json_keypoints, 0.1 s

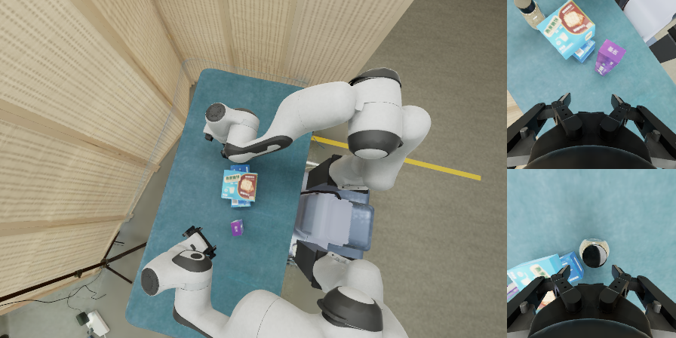R 574 -221 151, -8 3 -100, -15 -99 -2, 85. L 573 198 210, -18 -24 -95, -80 60 0, 83. Camera 411 38 1092, 5 -18 -98, -98 -22 0
{"right": {"points": [583.3, -224.8, 270.2, 581.4, -169.4, 151.6, 566.0, -273.1, 149.8]}, "left": {"points": [594.4, 226.9, 324.8, 531.1, 229.2, 210.5, 614.0, 167.3, 210.1]}}

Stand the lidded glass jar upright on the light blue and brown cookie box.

{"right": {"points": [583.1, -226.8, 256.6, 584.3, -172.8, 137.4, 574.3, -276.9, 136.1]}, "left": {"points": [594.5, 226.9, 324.9, 531.0, 229.3, 210.6, 614.1, 167.2, 210.2]}}
